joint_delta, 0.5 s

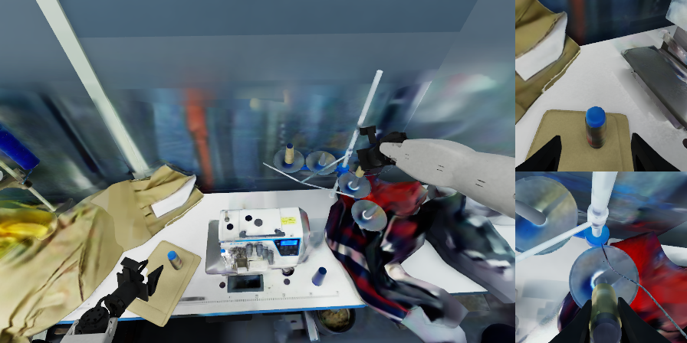R joints -69 -49 92 76 -98 -36 -27, 754 -310 361, 53 -2 -85, 15 -98 11, 21. L joints -23 24 8 -88 16 0 27, 462 388 193, 85 -32 -41, -36 -93 0, 55. Torso joints -65. Base. Camera 157 60 1001, 66 0 -75, 0 -100 0

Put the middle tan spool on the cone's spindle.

R517513497473522512518488 L500500500500500500500501 B500500500
